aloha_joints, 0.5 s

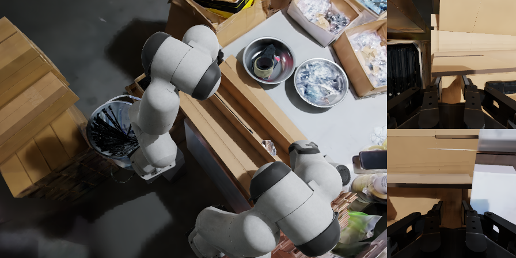R joints 19 11 -21 -151 35 157 -81, 410 -245 18, 0 15 -99, 3 -99 -15, 28. L joints -13 15 34 -147 -38 151 8, 392 379 16, 1 -16 -99, 3 -99 16, 30. Camera -32 -59 1249, 16 21 -96, 79 -62 0
[-0.224, 0.267, 0.585, -2.557, -0.663, 2.643, 0.142, 0.35, 0.334, 0.191, -0.372, -2.637, 0.608, 2.747, -1.420, 0.33]

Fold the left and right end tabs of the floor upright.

[-0.350, 0.186, 0.637, -2.633, -0.490, 2.717, -0.079, 0.21, 0.436, 0.131, -0.406, -2.684, 0.392, 2.784, -1.156, 0.20]
